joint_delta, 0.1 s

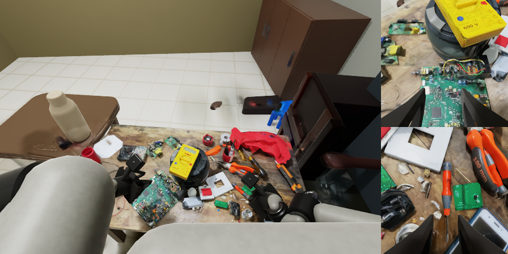R joints -3 60 -54 -112 25 23 16, 366 -160 66, 54 24 -81, 63 -75 21, 27. L joints 10 82 -32 -119 33 -6 -7, 396 221 146, 58 -53 -62, -71 -70 -7, 40. Torso joints 520. Base. Camera 66 59 746, 69 1 -72, 0 -100 -1

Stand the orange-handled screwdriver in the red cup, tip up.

R519492530499482512486501 L500500500500500500500501 B500500500
